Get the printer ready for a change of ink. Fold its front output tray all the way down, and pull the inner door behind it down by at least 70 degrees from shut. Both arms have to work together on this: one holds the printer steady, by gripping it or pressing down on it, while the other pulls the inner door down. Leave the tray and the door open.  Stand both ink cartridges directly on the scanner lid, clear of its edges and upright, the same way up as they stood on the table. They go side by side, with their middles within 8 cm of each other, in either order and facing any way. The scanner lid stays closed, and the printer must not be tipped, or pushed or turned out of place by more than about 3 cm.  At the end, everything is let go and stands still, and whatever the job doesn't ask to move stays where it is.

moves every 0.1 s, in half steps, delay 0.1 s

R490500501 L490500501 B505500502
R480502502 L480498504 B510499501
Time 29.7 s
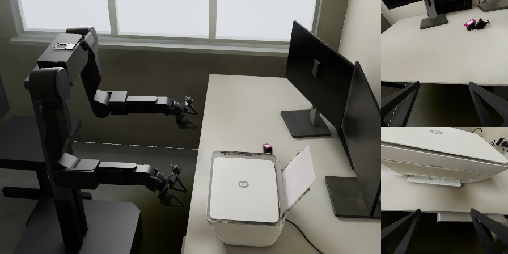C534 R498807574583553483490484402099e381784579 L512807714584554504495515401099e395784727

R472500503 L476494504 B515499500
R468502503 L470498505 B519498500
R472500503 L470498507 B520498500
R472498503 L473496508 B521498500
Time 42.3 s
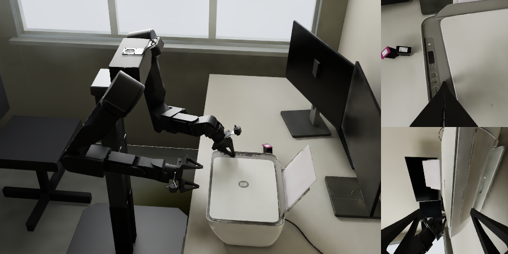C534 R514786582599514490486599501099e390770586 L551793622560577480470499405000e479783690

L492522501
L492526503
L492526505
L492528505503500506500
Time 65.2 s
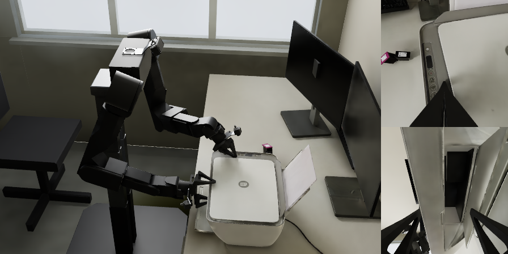C534 R528801578599503488497600500098e406779581 L553793621564574478468499405000e480783691

R498506502 L479554512507500513500
R498506502 L479554512507498513500
R498506502 L479552514507498513500
R498504502 L479552512507498513500
L481552512507498513500
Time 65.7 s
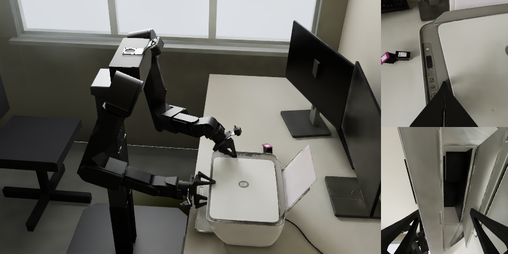C534 R528802578599503488497600500098e406779581 L553793621564574478468499405000e480783691

L479552512507498513500
L479552512507498513500
L479552512507498513500
R482492502500500504500 L481520512507498513500
R462486505 L479490512507500513500
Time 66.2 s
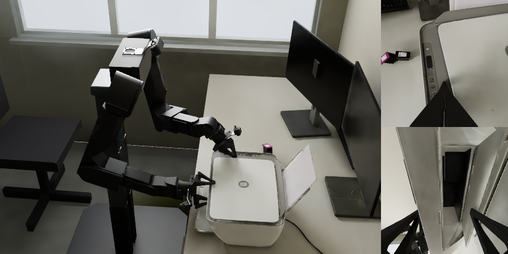C534 R527803578599505488495600500098e405778582 L552793621563575478468499405000e480783691

R458476506498500502500 L483476508505500508500
R454470506501500506500 L505454516498496502514
R448462507503500506500 L521442528494492503510
R444458507500500504500 L546448546490488501533e542484526
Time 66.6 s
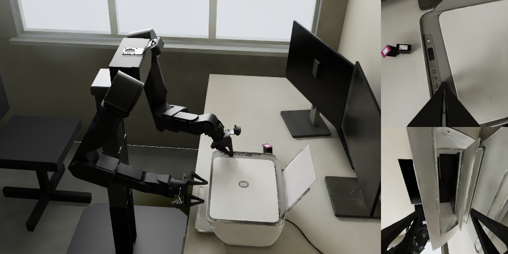C534 R517803579598513488487599501098e397774582 L549791624555581482468500405006e482782691

R452466506501500506500 L558468561490484503524e539484537
R462466505500500504500 L556490571494482505514
R462464503500500502500 L550496564491482507526
R458468504500500504500 L549496560493484507525
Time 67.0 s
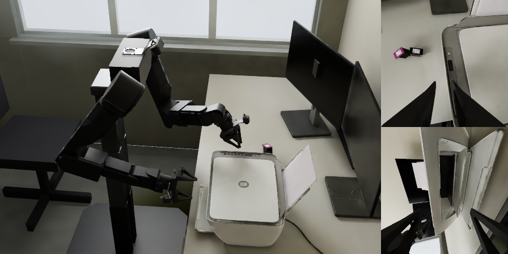C534 R507800581597520489480598502098e386767583 L558786634554582482477493403038e489779697

R458470504501500506500 L554500566495484508515
R478472500 L554508566493480511515
R500474496 L552516566493478511513
R510480495499500494500 L547520560493480511507e520486526
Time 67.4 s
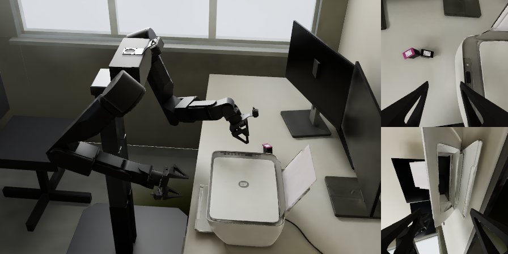C534 R499799582596526489474596502098e380761584 L568786645551585483488487402066e492778701

R510482495499500494500 L546528562491480513500e521486528
R510482495 L550532564493478513500
R510486495 L546538562491476513500
R508490497 L527526536495486508500
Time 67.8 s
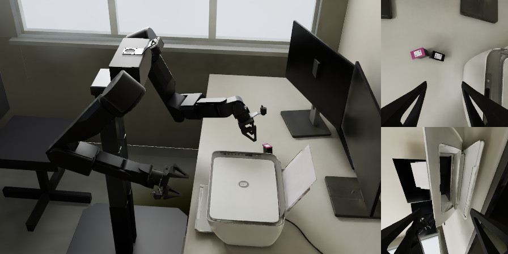C534 R499798582596525489475597503098e380761584 L577792655545588484502481402070e496775704

R506494497 L527526538495484510500
R502496500 L536530543491480511500
L543534552491478513500e523484512
L525526536493486511500e519486514
